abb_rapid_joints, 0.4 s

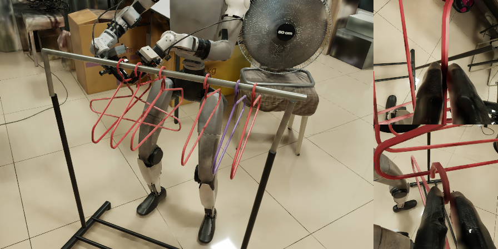R joints -17 -41 26 46 25 -31 71, 262 -157 788, 24 84 -48, 97 -23 8, 7. L joints -32 4 -37 3 -83 30 55, 322 -88 838, 60 -47 -65, -9 -84 53, 6. Camera 1146 467 1317, -77 -33 -55, -42 91 5
T_ROB_R: MoveAbsJ [-17.1,-40.8,26.1,46.1,25.3,-30.8,71.1], vmax, fine, tool0;
T_ROB_R: g_MoveTo 6.6;
T_ROB_L: MoveAbsJ [-32.1,4.2,-37.3,2.8,-83.2,30.5,54.5], vmax, fine, tool0;
T_ROB_L: g_MoveTo 6.0;

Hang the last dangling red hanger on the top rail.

T_ROB_R: MoveAbsJ [-17.2,-41.0,26.0,45.8,25.6,-30.6,70.7], vmax, fine, tool0;
T_ROB_R: g_MoveTo 0.0;
T_ROB_L: g_MoveTo 0.0;
